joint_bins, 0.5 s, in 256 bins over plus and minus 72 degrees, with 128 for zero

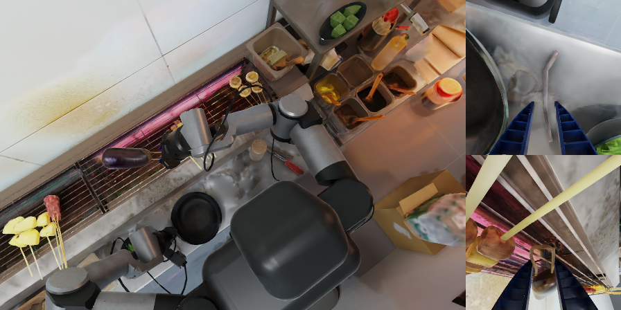R joints -78 -30 55 -92 118 -67 -72, 450 121 240, 30 46 -83, -84 54 0, 29. L joints 89 146 41 -126 -136 -32 -20, 202 302 12, 0 0 -100, -30 95 0, 29. Camera 140 24 1123, 18 -13 -98, -57 -82 0

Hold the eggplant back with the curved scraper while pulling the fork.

126 129 128 130 126 126 128 0 128 128 128 128 128 128 128 0
